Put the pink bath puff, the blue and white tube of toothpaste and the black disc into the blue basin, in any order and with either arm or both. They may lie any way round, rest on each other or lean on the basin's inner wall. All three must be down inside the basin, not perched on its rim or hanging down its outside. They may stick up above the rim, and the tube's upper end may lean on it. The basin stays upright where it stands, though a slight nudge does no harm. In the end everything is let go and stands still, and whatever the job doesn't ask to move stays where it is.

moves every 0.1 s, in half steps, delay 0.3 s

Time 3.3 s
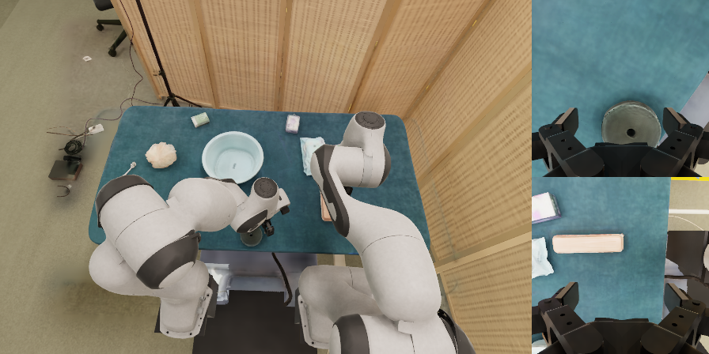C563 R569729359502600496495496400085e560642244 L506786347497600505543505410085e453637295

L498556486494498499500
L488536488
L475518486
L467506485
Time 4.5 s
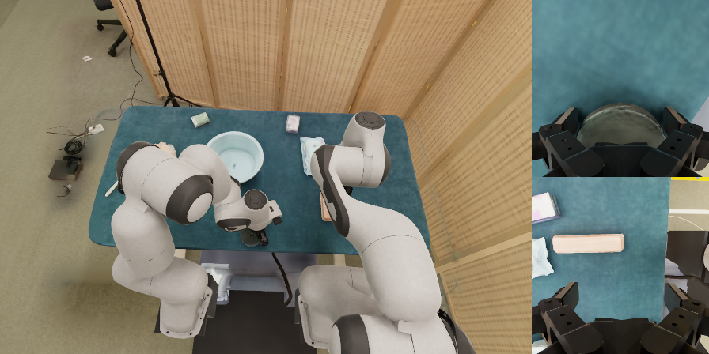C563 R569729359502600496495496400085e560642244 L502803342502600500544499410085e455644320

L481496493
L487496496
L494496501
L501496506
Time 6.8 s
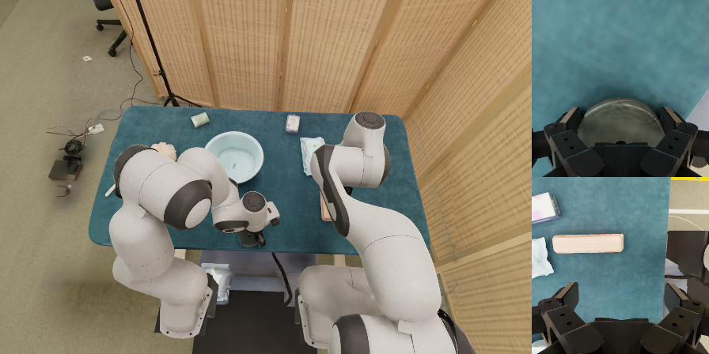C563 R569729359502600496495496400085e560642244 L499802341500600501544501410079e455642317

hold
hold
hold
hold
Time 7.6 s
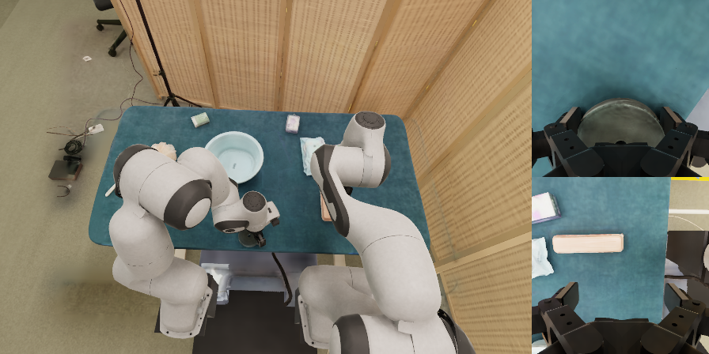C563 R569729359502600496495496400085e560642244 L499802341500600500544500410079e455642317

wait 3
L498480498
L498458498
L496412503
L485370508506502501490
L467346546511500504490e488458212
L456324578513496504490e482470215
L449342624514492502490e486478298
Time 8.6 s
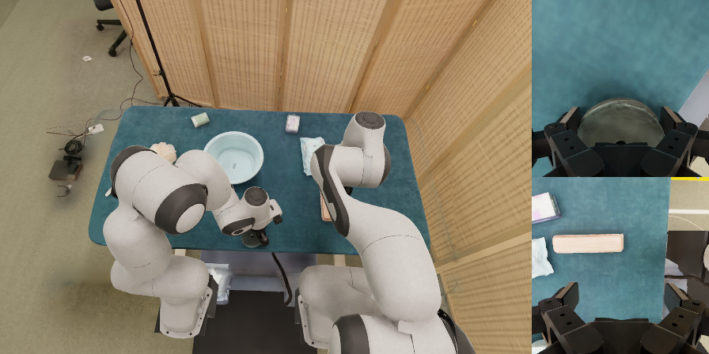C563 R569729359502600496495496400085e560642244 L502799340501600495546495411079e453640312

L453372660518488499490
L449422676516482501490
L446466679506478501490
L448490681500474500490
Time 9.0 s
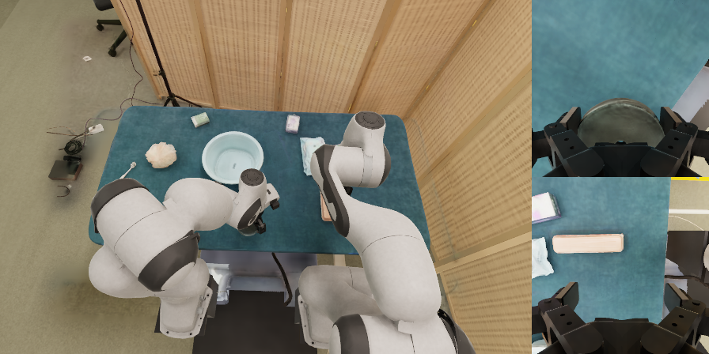C563 R569729359502600496495496400085e560642244 L498782350500600495549496413079e452636291

L459502683498470498490
L467504684498470498490
L471504685498472498490
L471506685500474498490
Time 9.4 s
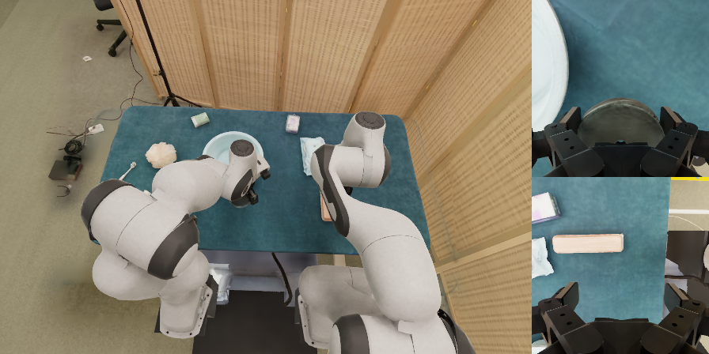C563 R569729359502600496495496400085e560642244 L488775379499600501558501419079e449637299

L471506685500476500490
L473540671500482502490
L477572656500486502490
L489604609501492504490
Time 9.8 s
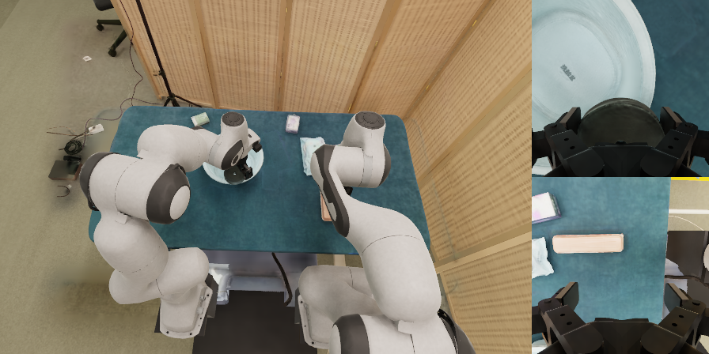C563 R569729359502600496495496400085e560642244 L483775401501600500566499425079e442641318

L501622569501494504490
L513604541503496504490
L517578530507498503490
L515548530511498504490
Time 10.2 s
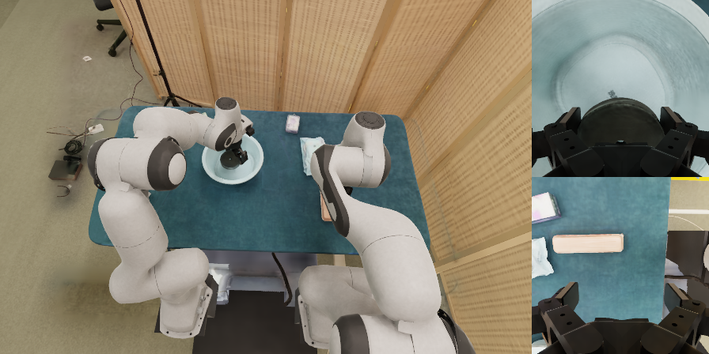C563 R569729359502600496495496400085e560642244 L477788420501600497571497430079e436653337

L509528531513498504490
L507508529513498504490
L504498528513498504490
L504498526511500504514
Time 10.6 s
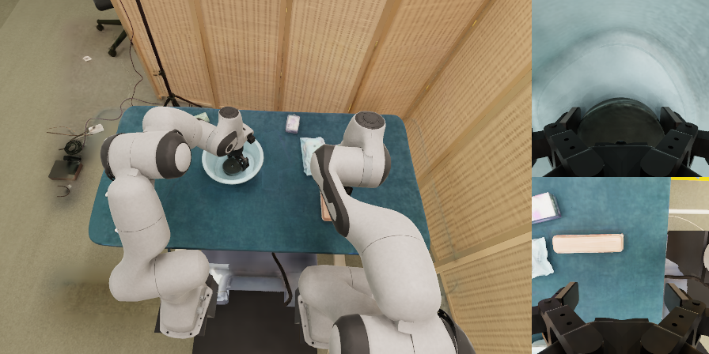C563 R569729359502600496495496400085e560642244 L478800420502600494571495430079e436660346

L504498526511500504506
L504498526511500504506
L504496524511500502500
L505494519509498503500
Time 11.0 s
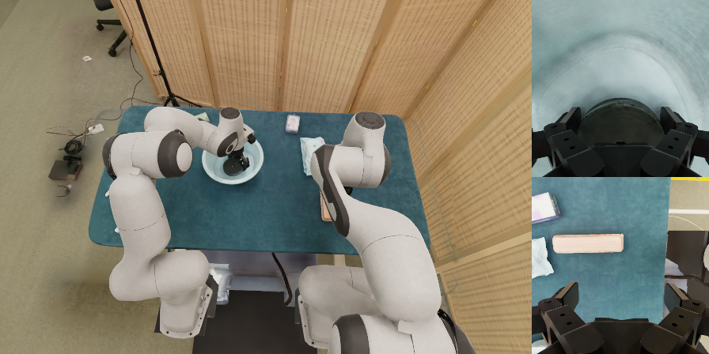C563 R569729359502600496495496400085e560642244 L478801421501600495571496430081e436661347

L504492512506498501500
L501492506
L498494500
L496494499
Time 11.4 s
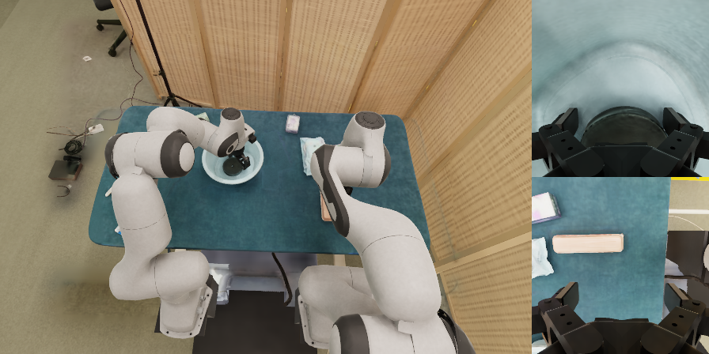C563 R569729359502600496495496400085e560642244 L479802423500600498572499430085e437662348

L495494497
L497494496
L497494496
L497494496
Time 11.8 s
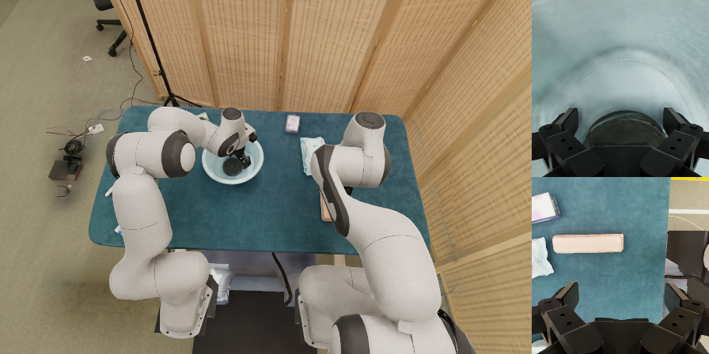C563 R569729359502600496495496400085e560642244 L479802424500600500572499431085e438662348

L497496494
L499498494
L499500492
L499500492
L499500494
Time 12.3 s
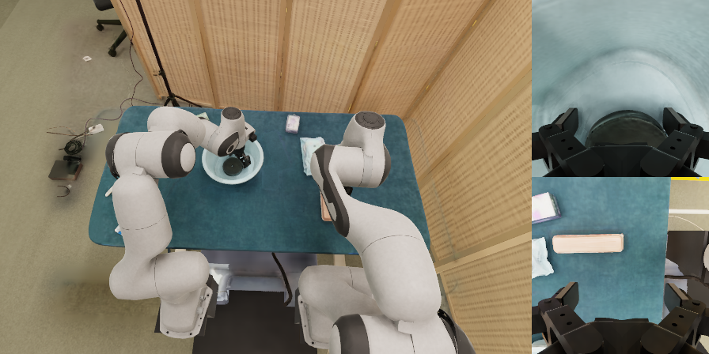C563 R569729359502600496495496400085e560642244 L479801425500600500572500431085e438662347

hold
hold
hold
hold
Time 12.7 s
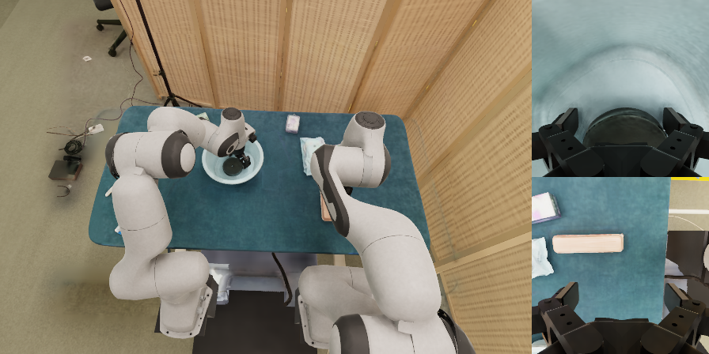C563 R569729359502600496495496400085e560642244 L479801424500600500572500430085e438661347

L505480505
L510458511
L510412511
L509374507
L469362483
L429366459
L383410430496500503500
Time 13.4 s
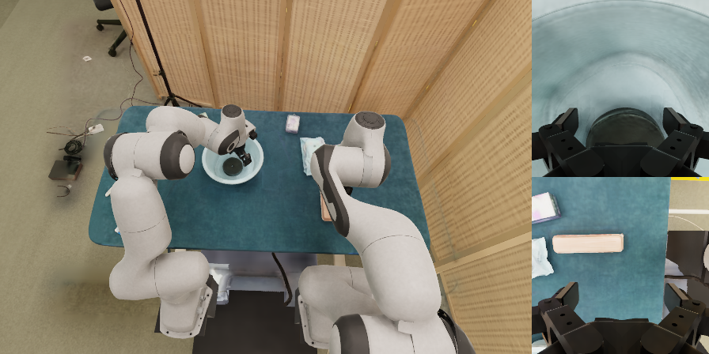C563 R569729359502600496495496400085e560642244 L481793426501600501573500432085e438657342

L353452406496496503500
L341484392494492501500
L344498389496490501500
L350502397500490498500
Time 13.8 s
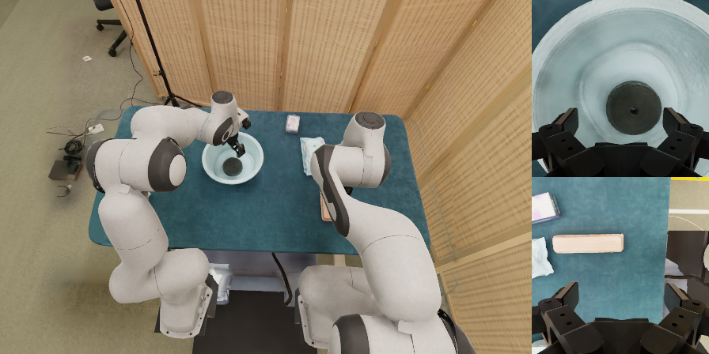C563 R569729359502600496495496400085e560642244 L471777423500600502574501433085e436648331

L353500402502488500500
L353496406504488499500
L352494408504486499500
L352494410504486499500
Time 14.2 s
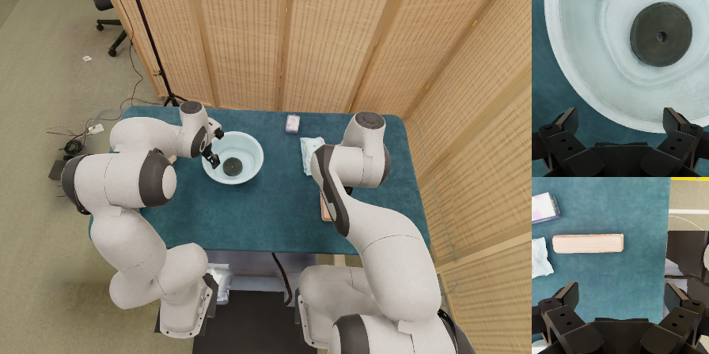C563 R569729359502600496495496400085e560642244 L443777406500600498579499439085e434641317

L352494412504486499500
L355496416504486499500
L355496418504486499500
L355498420504488499500
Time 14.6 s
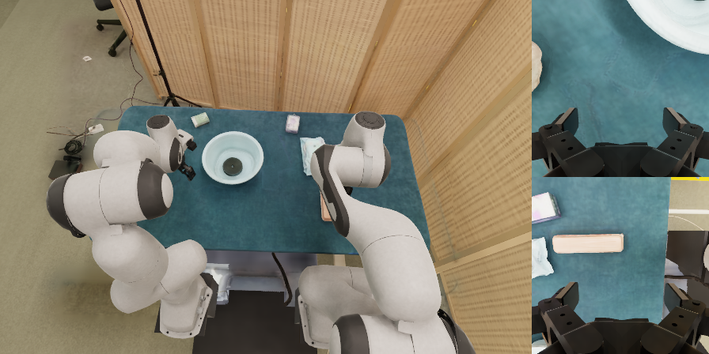C563 R569729359502600496495496400085e560642244 L422778394500600498584499446085e434637308

L353498420504490499500
L363500427502492500500
L372500434502494500500
L403500453
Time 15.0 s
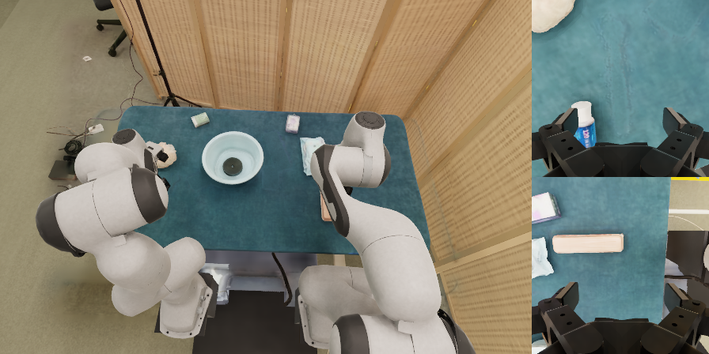C563 R569729359502600496495496400085e560642244 L399778380500600499589500455085e433636302

L426502467
L458502489
L478502502
L489502508
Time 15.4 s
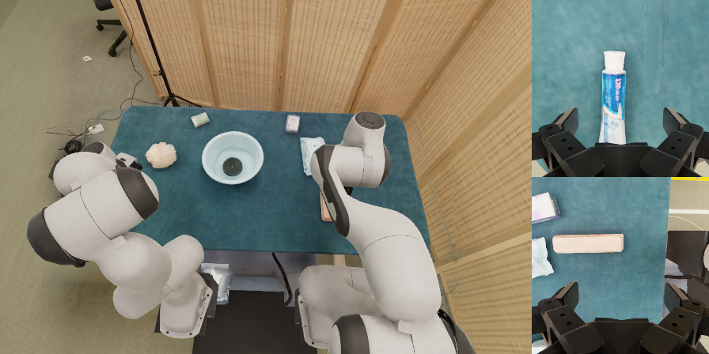C563 R569729359502600496495496400085e560642244 L380777369500600499592500460085e430636300

L491502509
L491502509
L493502509
L493502507
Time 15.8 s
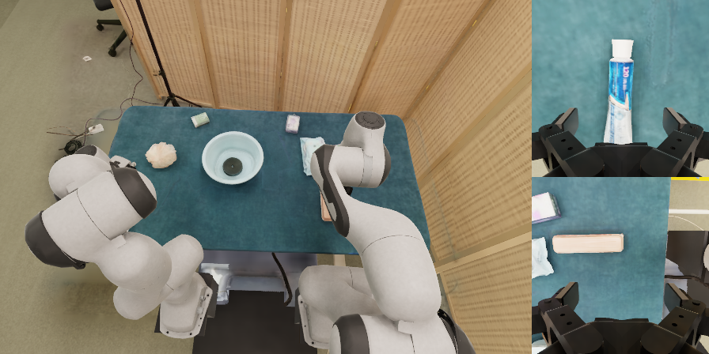C563 R569729359502600496495496400085e560642244 L378777367500600499592500460085e429636299

L495504507
L497504505
L496504503
L498504502
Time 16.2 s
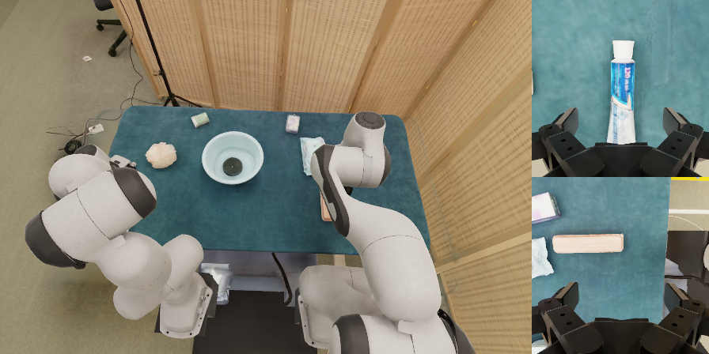C563 R569729359502600496495496400085e560642244 L377777367499600500591500458085e429636299

hold
hold
hold
hold
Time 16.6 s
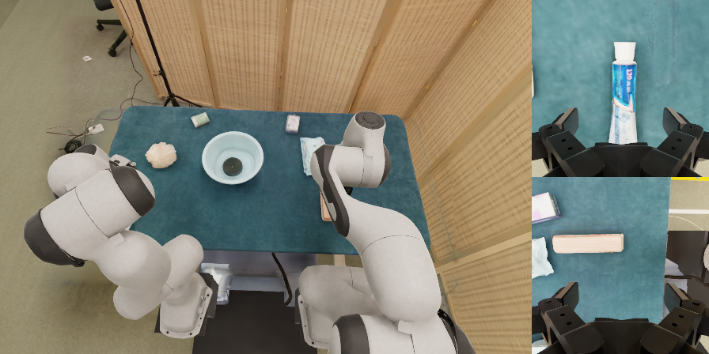C563 R569729359502600496495496400085e560642244 L377778368500600500591500458085e428636300

hold
L501522496
L505546493
L509584491
L512612488500500498500
L513610490
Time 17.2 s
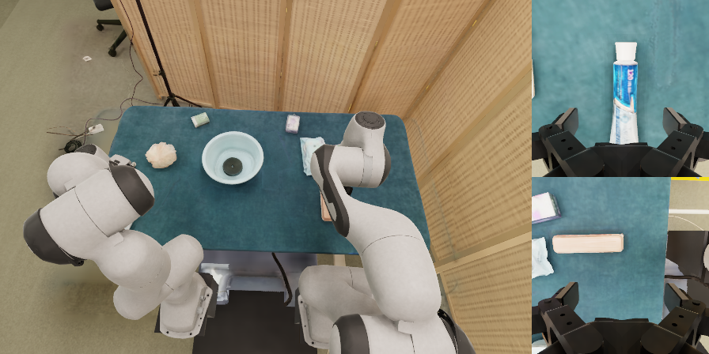C563 R569729359502600496495496400085e560642244 L376779368500600500590500457085e427637302

L509598492
L506574497
L500556502
L499534506
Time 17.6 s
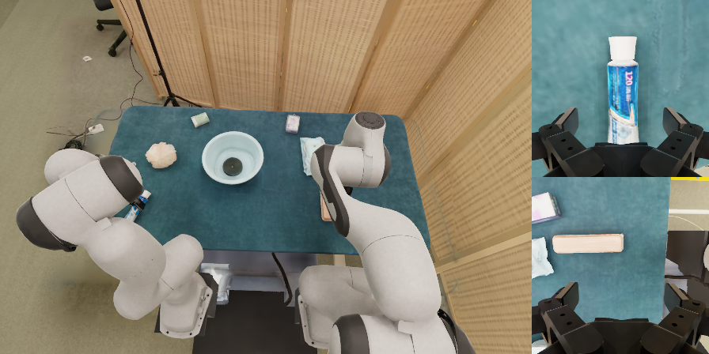C563 R569729359502600496495496400085e560642244 L377792367500600500590500456085e419640309

L499518508
L501506508500496502460
L503500508500498502460
L503500506500498502460
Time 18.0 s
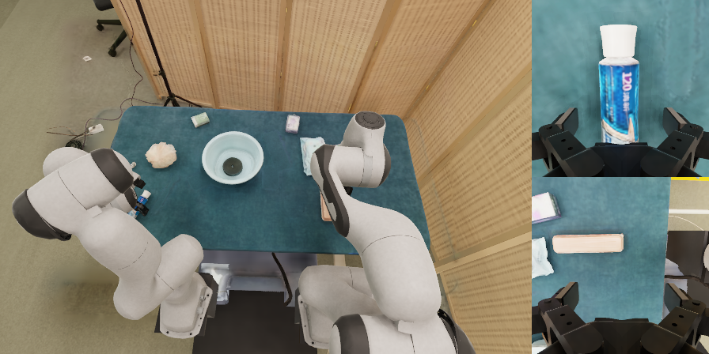C563 R569729359502600496495496400085e560642244 L377800366501600500590499456085e412644315

L505500505500498500460
L503500504500498500460
L502500500500498500460
L500500498500498500460
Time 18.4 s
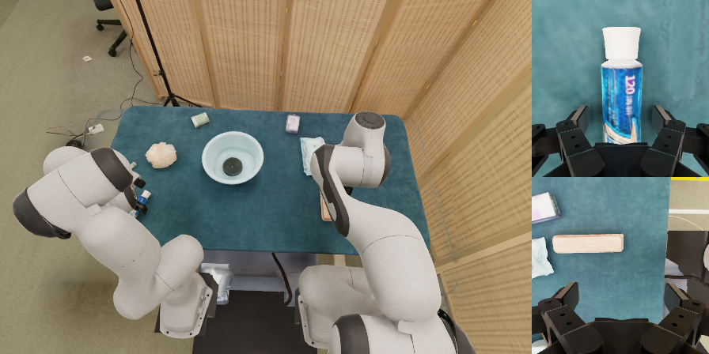C563 R569729359502600496495496400085e560642244 L377801367500600500590500456055e412644316

L499500496500500500462
L499500496500500500465
L501500496500500500465
L501500496500500500466
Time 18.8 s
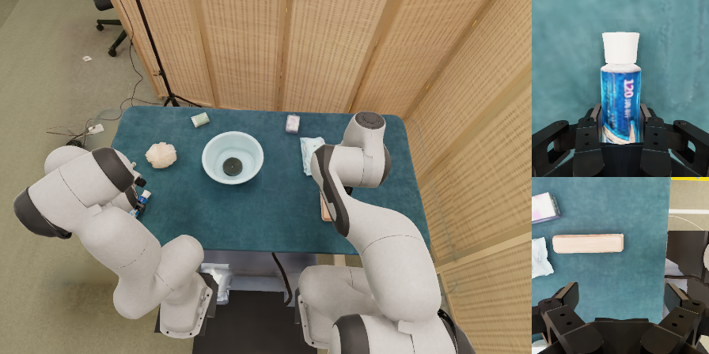C563 R569729359502600496495496400085e560642244 L378800367500600500590500457035e413644316

L501500496
L501500496
L501500496
L501500496
L501500496
L501500496
L501500496
L501500496
L501500496
L501500496
L501500496
L501500496
L501478496
L501454496
L501404496
L501360496
L521324505
L540306512
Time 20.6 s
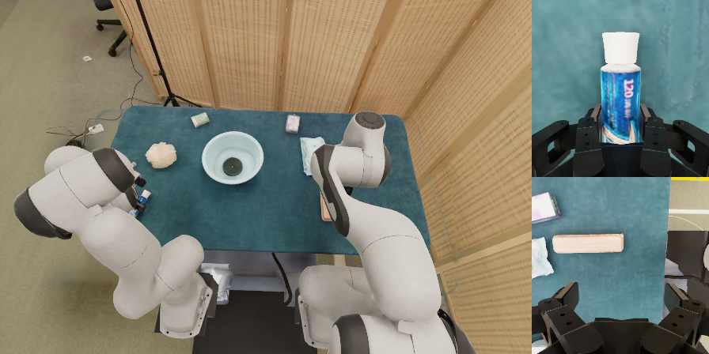C563 R569729359502600496495496400085e560642244 L378799367499600501590501457035e414643314

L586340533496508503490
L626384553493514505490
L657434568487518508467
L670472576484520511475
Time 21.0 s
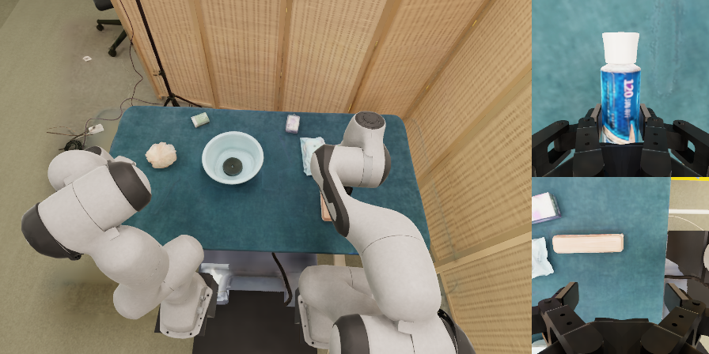C563 R569729359502600496495496400085e560642244 L379779370499600501591501458034e427637302

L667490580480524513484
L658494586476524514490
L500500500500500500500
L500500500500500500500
